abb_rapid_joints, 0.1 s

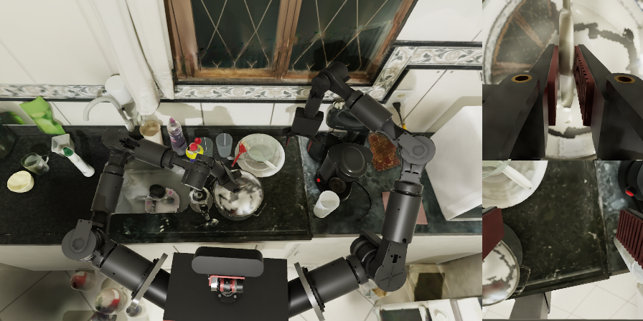R joints 41 56 -30 -57 133 93 54, 491 -240 443, -1 0 -100, -18 -98 0, 84. L joints -12 68 -16 -104 -86 77 -49, 355 -5 312, 16 -30 -94, -87 -49 0, 12. Camera -131 -18 1432, 48 1 -88, 5 -100 2
T_ROB_R: MoveAbsJ [40.8,56.3,-30.2,-57.1,132.8,93.0,53.5], vmax, fine, tool0;
T_ROB_R: g_MoveTo 83.9;
T_ROB_L: MoveAbsJ [-11.8,67.6,-15.6,-104.1,-85.8,77.2,-49.0], vmax, fine, tool0;
T_ROB_L: g_MoveTo 12.0;

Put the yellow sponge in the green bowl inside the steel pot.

T_ROB_R: g_MoveTo 85.4;
T_ROB_L: MoveAbsJ [-11.2,66.9,-15.8,-103.8,-85.8,77.1,-48.2], vmax, fine, tool0;
T_ROB_L: g_MoveTo 0.0;
